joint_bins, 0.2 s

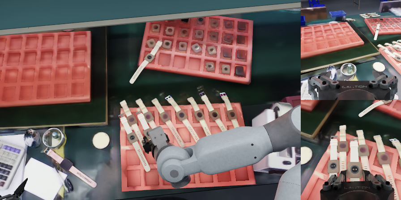R joints -147 -60 99 125 134 -1 68, 407 9 78, 50 16 -85, 31 -95 0, 37. L joints 136 -49 -111 -122 -58 31 46, 301 442 228, 75 -32 -58, -38 -92 2, 101. Camera 185 32 1042, 35 -4 -93, -11 -99 0

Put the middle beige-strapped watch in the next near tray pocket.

122 126 122 124 120 131 125 62 128 128 128 128 128 128 128 255
